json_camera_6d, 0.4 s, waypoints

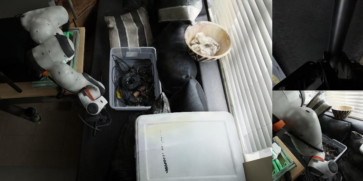R -299 125 1490, -12 6 99, -99 -7 -12, 25. Camera 1128, -1 -45 -89
{"arm": {"position": [-0.299, 0.125, 1.490], "rotation": [-0.059, 0.996, -0.063, -0.991, -0.066, -0.116], "gripper": 0.025}}

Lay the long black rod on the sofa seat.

{"arm": {"position": [-0.305, 0.134, 1.526], "rotation": [-0.041, 0.997, -0.061, -0.990, -0.048, -0.130], "gripper": 0.000}}
